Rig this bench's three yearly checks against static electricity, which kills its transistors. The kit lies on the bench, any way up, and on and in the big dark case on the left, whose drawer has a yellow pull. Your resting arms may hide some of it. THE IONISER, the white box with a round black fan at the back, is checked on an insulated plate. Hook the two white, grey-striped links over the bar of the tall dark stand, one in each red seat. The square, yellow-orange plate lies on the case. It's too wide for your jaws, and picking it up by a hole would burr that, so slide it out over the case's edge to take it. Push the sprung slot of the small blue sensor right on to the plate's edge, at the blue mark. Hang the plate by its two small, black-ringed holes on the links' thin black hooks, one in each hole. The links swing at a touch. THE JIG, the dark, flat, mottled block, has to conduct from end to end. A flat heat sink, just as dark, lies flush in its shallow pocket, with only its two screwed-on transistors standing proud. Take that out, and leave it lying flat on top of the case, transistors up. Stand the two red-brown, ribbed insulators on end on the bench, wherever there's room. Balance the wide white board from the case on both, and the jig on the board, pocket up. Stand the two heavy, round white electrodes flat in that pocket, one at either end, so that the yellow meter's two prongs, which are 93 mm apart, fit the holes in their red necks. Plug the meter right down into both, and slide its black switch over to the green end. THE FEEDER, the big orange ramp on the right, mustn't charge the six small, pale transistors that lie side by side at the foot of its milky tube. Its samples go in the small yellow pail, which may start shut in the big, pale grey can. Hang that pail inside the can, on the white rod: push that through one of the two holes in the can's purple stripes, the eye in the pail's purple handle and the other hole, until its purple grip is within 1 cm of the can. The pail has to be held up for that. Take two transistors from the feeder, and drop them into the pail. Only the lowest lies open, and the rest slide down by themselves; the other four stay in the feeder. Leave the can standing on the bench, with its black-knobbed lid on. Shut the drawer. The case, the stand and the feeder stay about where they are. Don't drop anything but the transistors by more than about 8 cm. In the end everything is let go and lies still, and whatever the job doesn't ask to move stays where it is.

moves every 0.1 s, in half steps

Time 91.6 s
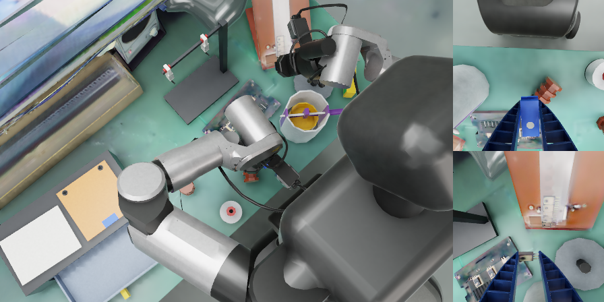C579 R542773359466590528592525529028e626722327 L528776295514599494428506431024e470684262

R488402436457482530500 L427446490518562514490
R503414434456476517500 L429456486516562515490
R516426430457470506500 L426460483515560516490
R517442450466478495500 L433472487517558517490
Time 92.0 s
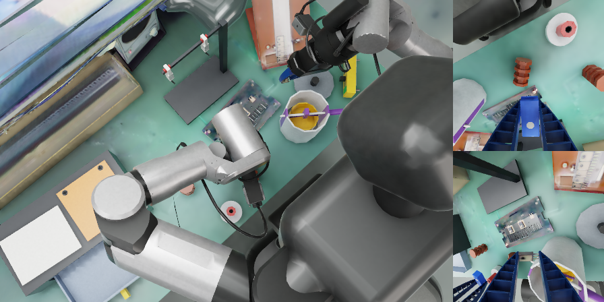C579 R543757343457590490583544533028e630717334 L513767293502600502404503471024e463673255

R519458462471484488500e496452568 L438478493519558515490
R525480465472496477500e494448572 L446492499520558517490
R539500471477504465500 L448502511523556517490
R540518454481512458500 L458502507518546524490
